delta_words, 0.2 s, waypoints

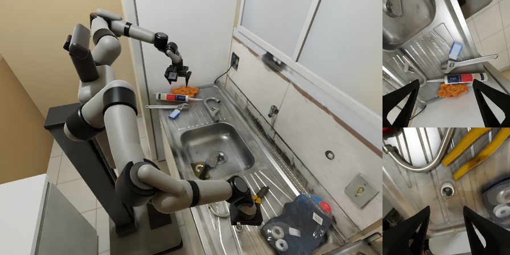R 187 771 291, 0 100 -1, 100 0 -2, 55. L -70 596 966, 1 100 0, -98 1 21, 89. Camera 854, 0 70 72, 100 0 0

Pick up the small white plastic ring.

R down 4 away 1 cw 1 open 1 L left 1 tipaway 0
